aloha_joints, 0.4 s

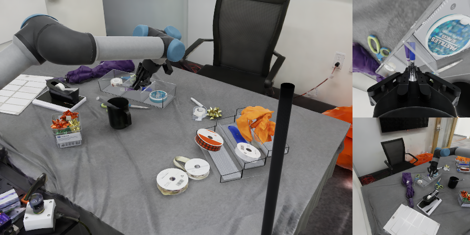R joints -196 -24 39 -79 -67 13, 794 19 54, -27 49 -83, -59 -77 -25, 13. Camera -243 -936 837, 67 48 -56, 58 -81 0
[-3.413, -0.424, 0.679, -1.380, -1.162, 0.220, 0.15]

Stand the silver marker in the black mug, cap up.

[-3.414, -0.444, 0.672, -1.356, -1.162, 0.220, 0.00]
